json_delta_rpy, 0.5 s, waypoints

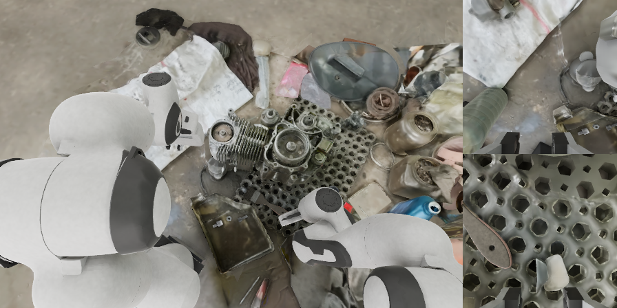R 399 -2 74, 0 0 -100, 81 -59 0, 32. L 303 476 254, -23 -13 -97, 49 -87 0, 26. Camera 145 140 1113, 27 18 -95, 57 -82 0

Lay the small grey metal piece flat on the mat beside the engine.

{"right": {"position": {"x": -18.7, "y": -8.0, "z": 74.0}, "rotation": {"roll": -0.2, "pitch": -0.1, "yaw": 0.2}, "grip": 0.43}, "left": {"position": {"x": -0.8, "y": 0.3, "z": 0.7}, "rotation": {"roll": -0.1, "pitch": -0.1, "yaw": 0.0}, "grip": 0.35}}
